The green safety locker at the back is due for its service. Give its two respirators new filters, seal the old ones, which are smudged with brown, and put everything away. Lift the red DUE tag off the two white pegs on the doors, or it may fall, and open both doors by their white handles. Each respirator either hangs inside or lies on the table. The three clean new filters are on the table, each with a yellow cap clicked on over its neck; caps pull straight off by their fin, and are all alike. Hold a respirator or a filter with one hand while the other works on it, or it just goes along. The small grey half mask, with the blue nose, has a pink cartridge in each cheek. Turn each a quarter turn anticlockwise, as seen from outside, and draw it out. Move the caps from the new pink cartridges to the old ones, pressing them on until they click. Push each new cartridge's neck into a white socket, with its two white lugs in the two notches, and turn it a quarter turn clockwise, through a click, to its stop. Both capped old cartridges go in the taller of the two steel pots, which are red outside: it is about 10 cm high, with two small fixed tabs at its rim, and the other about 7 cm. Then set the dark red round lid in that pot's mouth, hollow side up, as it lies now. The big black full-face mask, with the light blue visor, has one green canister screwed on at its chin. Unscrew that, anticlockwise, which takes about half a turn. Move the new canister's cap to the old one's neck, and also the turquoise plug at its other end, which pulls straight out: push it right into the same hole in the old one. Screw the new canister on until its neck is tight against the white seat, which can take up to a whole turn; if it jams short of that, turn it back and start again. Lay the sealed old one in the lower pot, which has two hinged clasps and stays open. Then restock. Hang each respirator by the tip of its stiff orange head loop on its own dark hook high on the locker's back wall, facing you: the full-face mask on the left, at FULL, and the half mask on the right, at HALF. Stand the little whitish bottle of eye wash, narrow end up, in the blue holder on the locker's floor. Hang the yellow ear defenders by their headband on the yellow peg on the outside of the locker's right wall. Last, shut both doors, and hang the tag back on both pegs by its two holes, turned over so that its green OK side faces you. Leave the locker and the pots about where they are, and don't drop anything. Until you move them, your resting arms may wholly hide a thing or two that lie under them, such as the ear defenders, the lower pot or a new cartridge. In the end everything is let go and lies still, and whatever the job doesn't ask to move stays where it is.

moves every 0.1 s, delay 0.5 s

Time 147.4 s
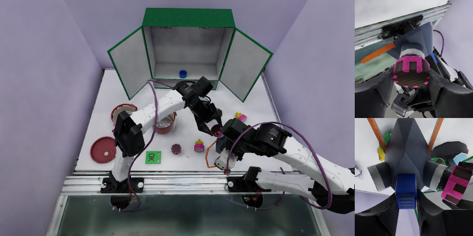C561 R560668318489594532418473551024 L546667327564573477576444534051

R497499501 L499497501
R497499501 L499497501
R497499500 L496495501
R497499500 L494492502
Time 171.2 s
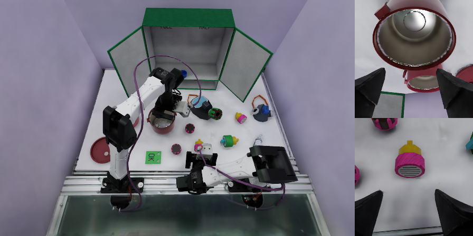C561 R528702311506546589600500493080 L483681360501600499466499406080

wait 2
R501504503
R501506507
R500510514501500501500
R497512520
R494509517501498503500
R490505517502497504500
R488502516502497505500
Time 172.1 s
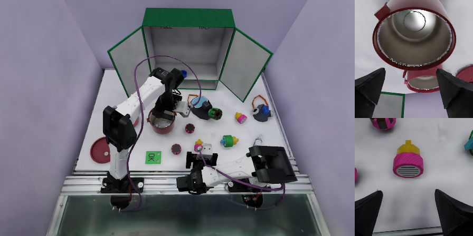C561 R529702311507545589600499493080 L483681360501600499466499406080

R488499517503498505500
R489498516503498505500
R488496514503498505500
R489496513503498505500
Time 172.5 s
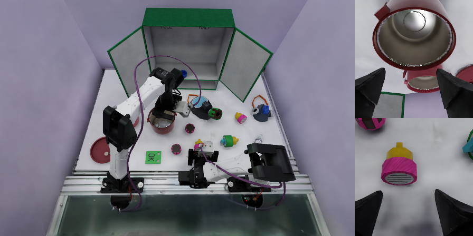C561 R532707316510546588600496491080 L483681360501600499466499406080

R489495513503498505500
R490494512503499505500
R491495511502499505500
R492495509502499504500
